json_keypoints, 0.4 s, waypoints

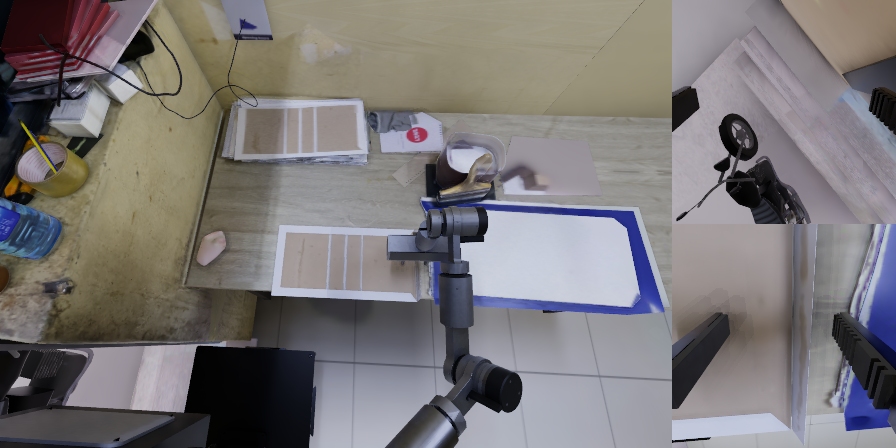R 430 -557 33, 0 -9 -100, -1 -100 9, 57. L 339 477 339, 31 0 -95, -63 -74 -21, 92. Camera 216 -367 886, 35 4 -94, 4 -100 -2
{"right": {"points": [430.2, -545.8, 152.7, 430.6, -518.7, 29.7, 430.0, -595.0, 36.7]}, "left": {"points": [301.7, 476.8, 453.2, 303.8, 435.3, 327.5, 374.9, 518.6, 351.1]}}

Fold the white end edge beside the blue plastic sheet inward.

{"right": {"points": [430.3, -545.2, 140.1, 430.3, -518.0, 17.0, 429.8, -595.1, 24.3]}, "left": {"points": [301.7, 476.9, 453.3, 303.8, 435.4, 327.5, 374.9, 518.8, 351.1]}}
